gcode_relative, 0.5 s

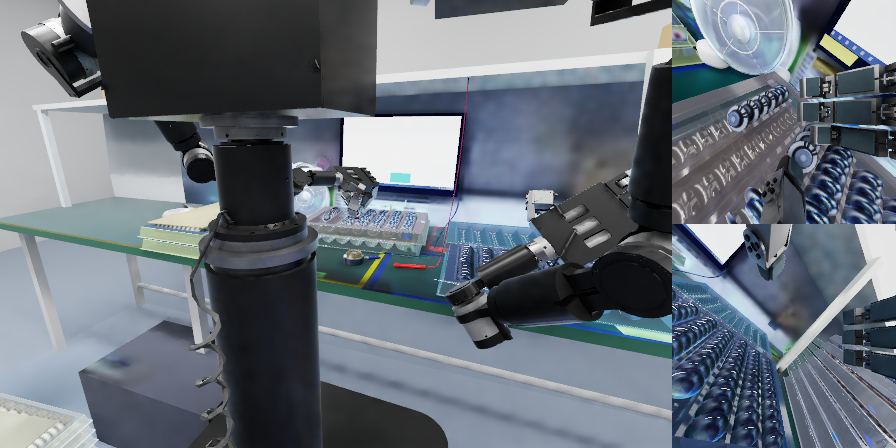R 344 -467 205, 94 -1 -35, 1 100 0, 114, tips -112 -40 144, -162 -174 130, -137 -196 130, -109 -214 123. L 656 113 77, 14 43 -89, 97 11 20, 21, tips -112 67 129, -106 108 123, -69 111 122, -48 131 116. Camera -409 -269 353, 88 38 -28, 39 -92 -1

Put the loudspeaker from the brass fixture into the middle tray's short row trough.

T2 G91 G1 X0.7 Y-0.5 Z1.7 A-0.1 B-0.1 C0.0 S38.5
T2 M100 (thumb) 0.2 -2.2 1.7
T2 M100 (index) 0.7 0.3 6.5
T2 M100 (middle) -12.8 17.8 8.8
T2 M100 (ring) -12.4 18.5 7.6
